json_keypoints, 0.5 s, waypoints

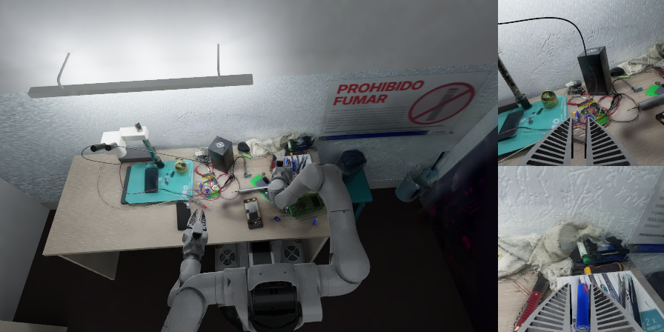R 680 -166 73, 81 -28 -52, -22 -96 18, 25. L 370 271 184, 93 -2 -37, -13 -95 -28, 17. Camera -146 49 1367, 53 -1 -85, -6 -100 -2
{"right": {"points": [582.9, -132.5, 135.8, 684.5, -144.4, 69.1, 674.8, -187.4, 77.1]}, "left": {"points": [258.4, 272.9, 228.4, 367.4, 253.2, 178.5, 372.1, 288.8, 188.8]}}

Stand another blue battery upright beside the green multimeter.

{"right": {"points": [579.3, -132.8, 116.4, 680.6, -145.3, 49.7, 671.2, -187.3, 57.6]}, "left": {"points": [258.4, 273.2, 228.5, 367.3, 253.0, 178.5, 372.2, 289.3, 188.9]}}
